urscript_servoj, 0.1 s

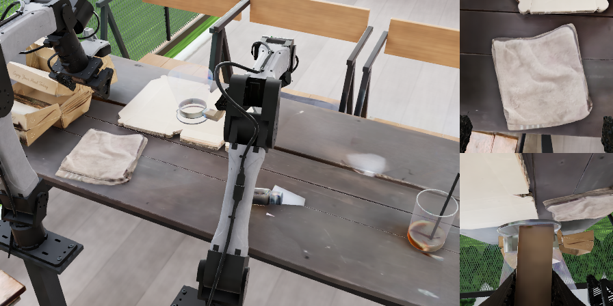R joints 11 137 131 -74 -51 110, 462 -5 159, -3 78 -62, -99 4 10, 22. L joints 9 84 83 -69 1 7, 315 277 206, 32 3 -95, 3 -100 -2, 94. Camera -534 -495 877, 71 33 -62, 43 -90 0
servoj([0.1871, 2.3839, 2.2815, -1.2850, -0.8835, 1.9244]) # right
rq_move(196) # right
servoj([0.1553, 1.4673, 1.4424, -1.2123, 0.0216, 0.1208]) # left
rq_move(0) # left

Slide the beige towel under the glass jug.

servoj([0.2399, 2.3751, 2.2636, -1.2824, -0.8839, 1.9185]) # right
rq_move(255) # right
servoj([0.1794, 1.3836, 1.5781, -1.3482, 0.0711, 0.1656]) # left
